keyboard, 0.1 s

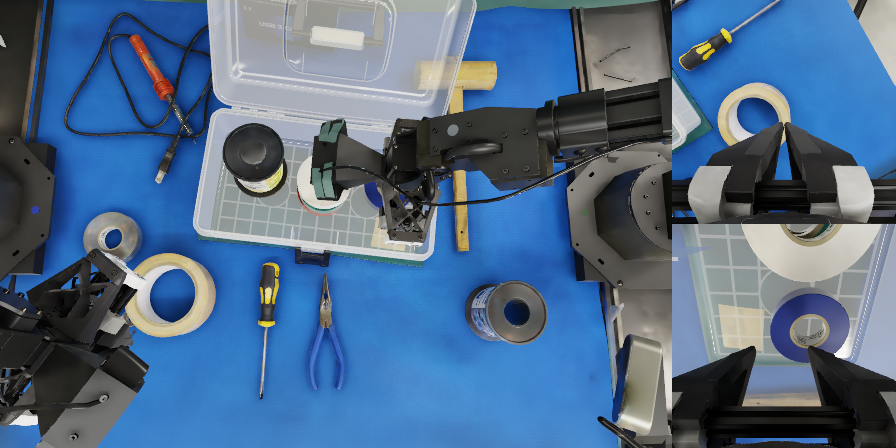R 114 612 154, -1 100 1, 8 -1 100, 44. L -196 495 -34, 25 95 -16, -57 1 -82, 0. Camera 669, 5 98 19, 100 -5 0

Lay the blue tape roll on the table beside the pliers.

-
